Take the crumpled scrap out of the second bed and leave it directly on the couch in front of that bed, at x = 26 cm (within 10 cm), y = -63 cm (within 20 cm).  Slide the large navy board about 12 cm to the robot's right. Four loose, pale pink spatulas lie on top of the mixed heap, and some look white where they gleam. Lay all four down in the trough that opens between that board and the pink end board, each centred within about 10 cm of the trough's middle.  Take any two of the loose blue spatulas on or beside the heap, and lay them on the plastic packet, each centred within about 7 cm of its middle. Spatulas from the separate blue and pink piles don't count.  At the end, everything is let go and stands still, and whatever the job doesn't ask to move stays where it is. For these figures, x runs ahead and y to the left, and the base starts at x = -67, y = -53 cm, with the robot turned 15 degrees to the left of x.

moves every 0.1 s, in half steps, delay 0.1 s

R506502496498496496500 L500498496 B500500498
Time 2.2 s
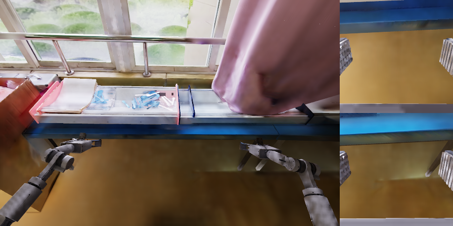C543 R615681385502567574600500497082e614628251 L397685388502569572600501497083e392628254 E500543

R510500494496494494500 L494498490
R512498494496496494500 L496492484
R510498496496496494500 L495486476e461492481
R510498498496494494500e526494505 L493486474e451490481
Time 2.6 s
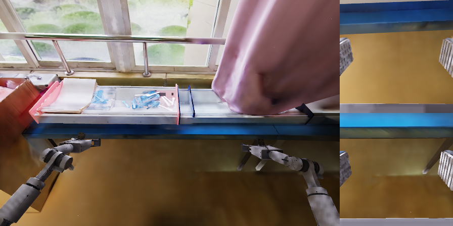C543 R617682383502570571600496501082e618628251 L398683387502569572600500497082e391628253 E500543

R510498498496494494500e526494505 L491488474
R510498496496496494500 L493486474
R508498498498496496500 L495486474
R510498498498494496500 L493486476e466490483
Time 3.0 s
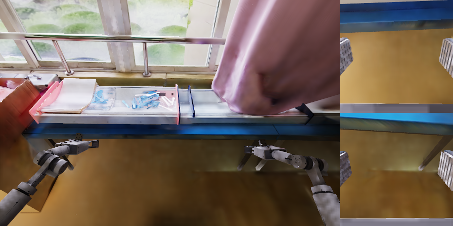C543 R620683382503573569599491506082e623627252 L397678381502569572600500497082e385626249 E500543

R512498496496494494500 L493486476e458488485
R506498500 L494494484
R504498502500498496500 L492494482
R506500498498496496500 L493488478
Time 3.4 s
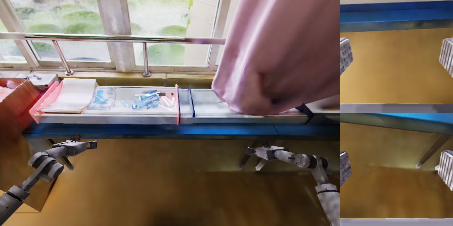C543 R622683380503575566599489509082e626626252 L397676378502569572600500497082e380625247 E500543

R508498496496496496500 L493486476e474490485
R510498496496496494500 L495486476e470488485
R508498498496494494500 L493486476
R508498498496494494500 L495486474
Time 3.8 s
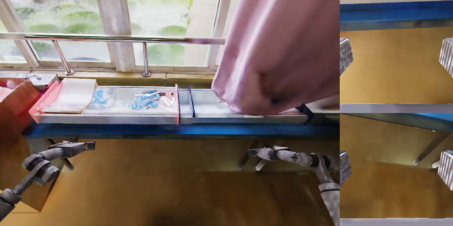C543 R625684378503577563598485513082e629625253 L397672374502569572600500497082e377624244 E500543

R510498498498496494500 L493484474
R510498498498494494500 L495484476
R504498500 L496494484e480492493
R504498502498498498500 L494494484e476490493
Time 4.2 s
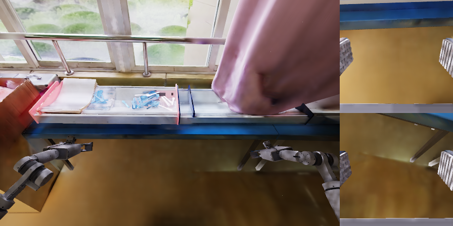C543 R627684377504579561596481518082e633624253 L397668370502569572600500497082e376623240 E500543

R506500498496496496500 L493488478
R510498498498496494500 L495484476
R510500498498496494500 L495484476
R508500496496494496500 L495486476
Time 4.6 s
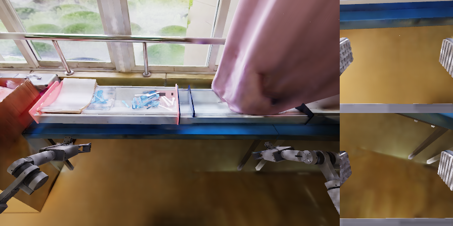C543 R629685375505581558595478522082e636622254 L397664366502569572600500497082e372621237 E500543

R508498498496494496500 L493486476
R510498498496496494500 L493486476e482490484
R510498498496496494500 L493486476e482488484
R504498502 L494494484
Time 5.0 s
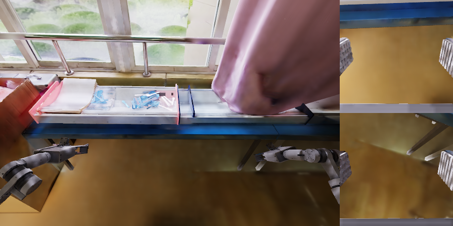C543 R632685373506583555593476527082e638621255 L397661362502569572600500497082e371620235 E500543

R508500498498494494500 L496502492
R516502492494490490500 L496502496
R520500489492490490500 L496502496
R520500489492490490500 L496504496
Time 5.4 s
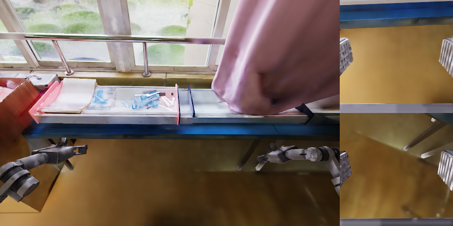C543 R635686371508585552590472533082e642619256 L397660361502569572600500497082e370619234 E500543

R512500498496494494500 L494504496
R512500498496494494500 L496502498
R516500492494490490500
R520500489492490488500
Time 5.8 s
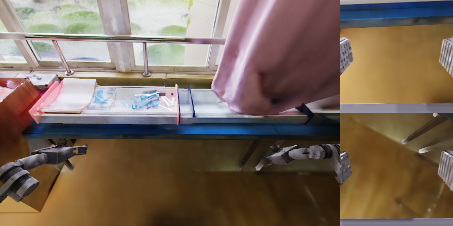C543 R639686367510588546585468542082e647617258 L396660361502569572600501497082e370619234 E500543

R520502489492490490500
R510498500496494494500 Le490496502
R512500496496494492500 Le488496502
R516502492494490490500
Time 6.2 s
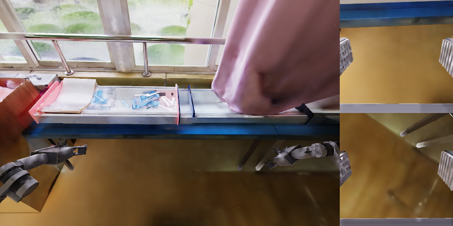C543 R643687365513590542580466549082e650614259 L396660361502569572600500497082e369619234 E500543

R520502491492490490500
R520500491492490490500
R510498498496494494500
R510500498496494494500
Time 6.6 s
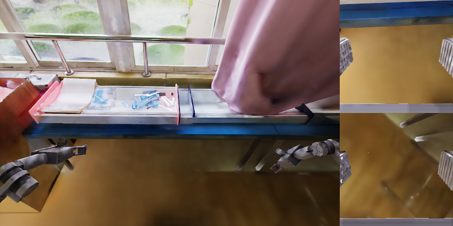C543 R647688362517591537574463557082e654611261 L396660361502569572600501497082e369619234 E500543

R516502492494490490500
R520502489492490490500
R520504489492490490500
R510500498498494494500
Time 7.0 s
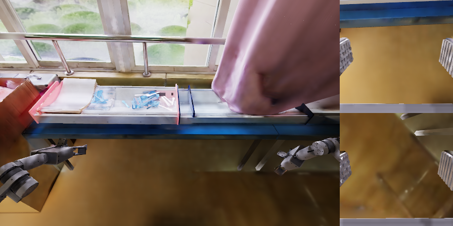C543 R651689359521592532567463564082e656609262 L396660361502569572600501497082e369619234 E500543

R508500498496494494500
R516502492492490490500
R520502491492490488500
R520502491492490488500
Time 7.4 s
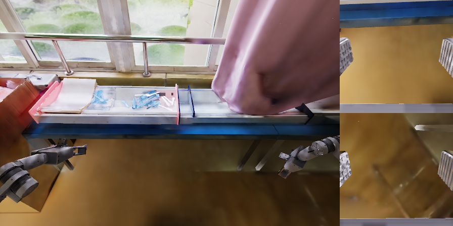C543 R655689356525593528560462571082e658608263 L396660361502569572600501497082e369619234 E500543

R508500498496494494500
R510500498496494494500
R516504494494490492500
R518504492494490490500
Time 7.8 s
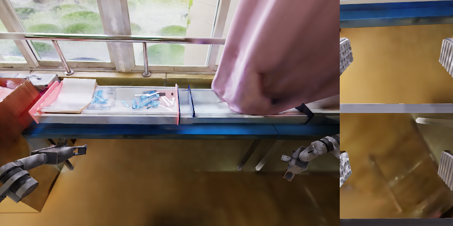C543 R659690353529592525553463576082e660606265 L396660361502569572600501497082e369619234 E500543

R520502489492490488500
R510500498496492494500
R508500498496494494500
R516504492492492490500
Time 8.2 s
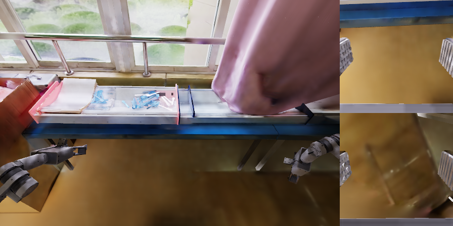C543 R663690350534592521545464582082e662604266 L396660361502569572600501497082e369619234 E500543

R518504492492488490500
R518502492494488490500
R510502496496494494500
R510502496496494494500
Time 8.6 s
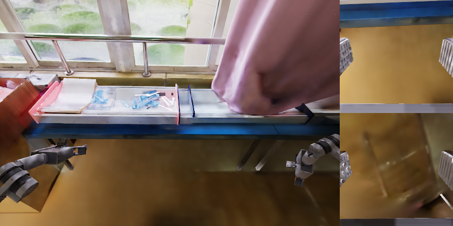C543 R668691348539590518536467587082e663602267 L396660361502569572600501497082e368619234 E500543

R516504492494490490500 Le490496502
R518504492492490490500 Le490496502
R518504492492490490500
R508502498496494494500
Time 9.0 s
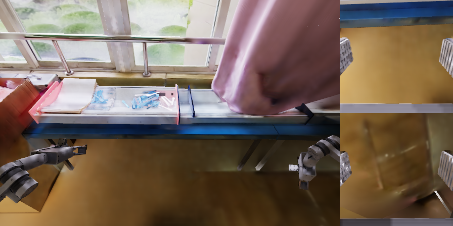C543 R672692344545588515528471591082e664601267 L396660361502569572600501497082e367618234 E500543

R508502498496494494500
R516502494494490490500
R516504490492488490500
R516504492492488490500
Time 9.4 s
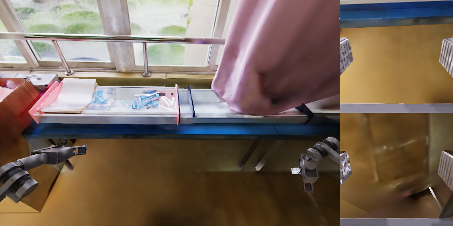C543 R676693342549586513520474595082e665600268 L396660361502569572600501497082e367618234 E500543

R510502498496494494500
R508502498496494494500
R514504494492490490500
R516504492492490490500
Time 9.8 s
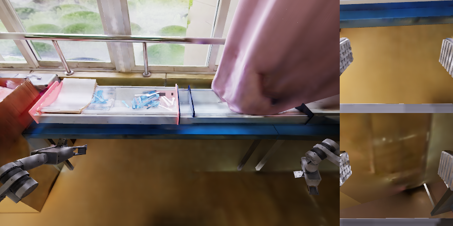C543 R681693338555583511511480597082e665599268 L396660361502569572600501497082e367618234 E500543

R516504492494490490500
R508504496496492494500
R506504498496494496500
R512502496494492494500
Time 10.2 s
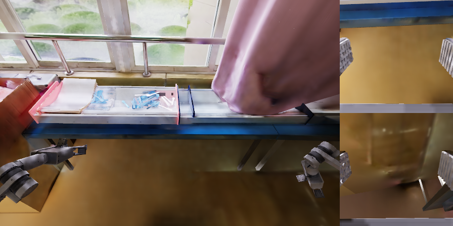C543 R684694336559580510504485599082e666599268 L396660361502569572600501497082e367618234 E500543

R512502496494492492500
R508504498496494494500
R506504498496494496500
R506502498496494494500
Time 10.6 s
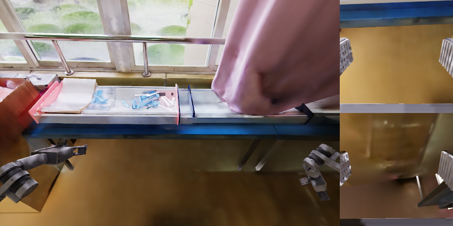C543 R687694334563577509499490599082e666598268 L396660361502569572600501497082e367618234 E500543

R502504500498494496500
R500504502498494498500
R504502502498496496500
R502502502500496496500
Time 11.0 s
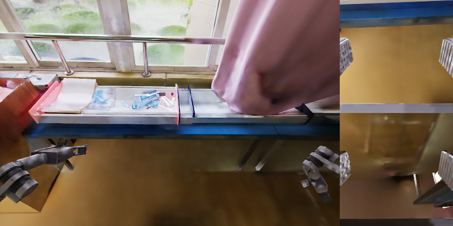C543 R690694332566575509494493600082e666598268 L396660361502569572600501497082e367618234 E500543

R500502502500496498500
R500502500498496498500
R500504502498496498500
R500504502498496498500
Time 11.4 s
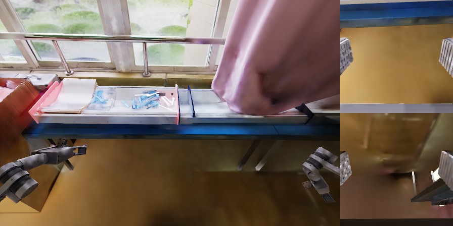C543 R691694332567574509492495600082e666598268 L396660361502569572600501497082e367618234 E500543

R500502502 Le490496502
R502502502500496498500 Le490496502
R502502502498496496500
R500504502498496496500
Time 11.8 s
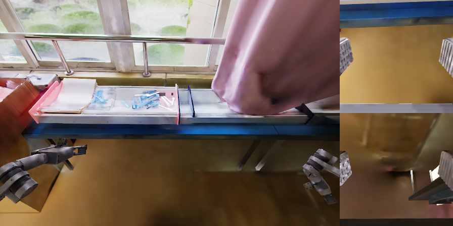C543 R693695330569572509489498599082e666598268 L396660361502569572600501497082e366618235 E500543

R500504504
R500502502498496498500
R498502504
R494502506
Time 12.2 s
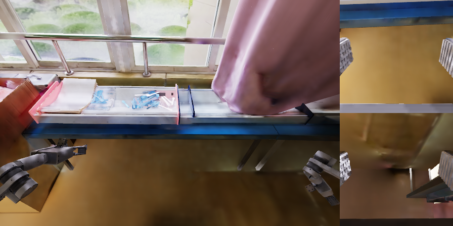C543 R694695329570571509487501599082e666598268 L396660361502569572600501497082e366618235 E500543

R492502506
R494502506
R494502508
R494502508
R494500504
hold
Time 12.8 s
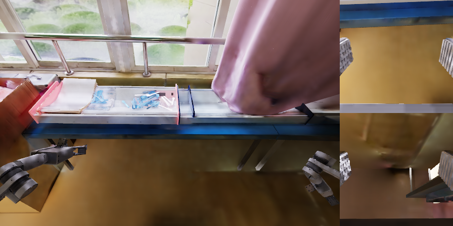C543 R694695330570570509487501599082e666598268 L396660361502569572600501497082e366618235 E500543

hold
B504502500
B509504500
B513506501
B516508501
B516508501
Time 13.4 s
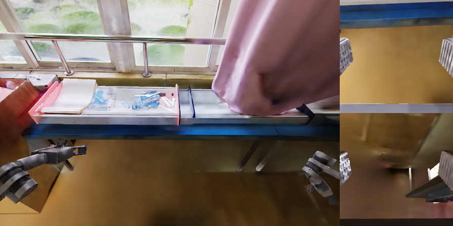C544 R692701327570570509487501599082e664604265 L395666360502569572600501496082e363623234 E500543

B516508502
B516508502
B516508501
B516508501
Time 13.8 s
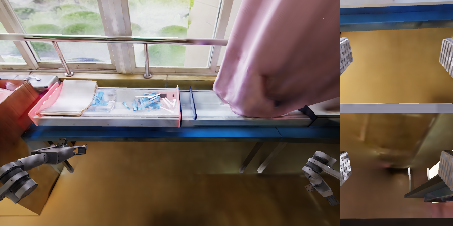C544 R694699329570570509487500599082e666602267 L396664362502569572600501496082e365622236 E500543

B516508501
B516508502
B516508502
B516508502
